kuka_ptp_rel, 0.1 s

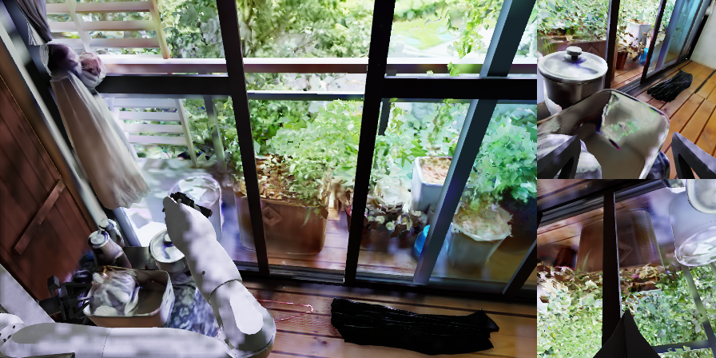R joints -52 -75 53 117 40 29 71, 580 -340 756, 51 -5 -86, 25 96 9, 0. L joints -8 55 -45 -132 38 2 -8, 341 27 600, 63 -75 -18, -73 -66 16, 70. Camera -215 -782 1713, 72 18 -67, 18 -98 -7

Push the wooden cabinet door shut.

R: PTP_REL {A1 -0.31, A2 2.73, A3 0.89, A4 0.22, A5 -2.85, A6 -0.06, A7 3.26}
L: PTP_REL {A1 -0.71, A2 2.92, A3 -0.57, A4 -0.78, A5 0.01, A6 -2.10, A7 1.34}
L: GRIP(70.4)
